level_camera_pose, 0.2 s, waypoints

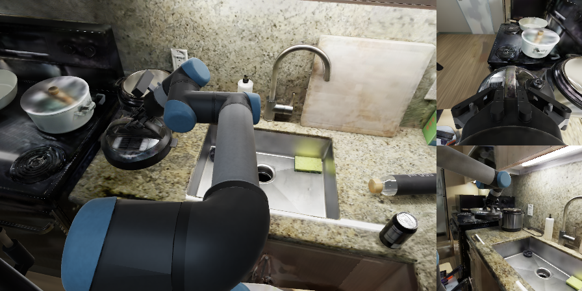R -266 590 666, -74 67 9, 14 2 99, 21. Camera 849, 0 72 69, 100 1 0
R434647417426567509514502599021

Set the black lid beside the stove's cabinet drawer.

R434671415426567510514501599000
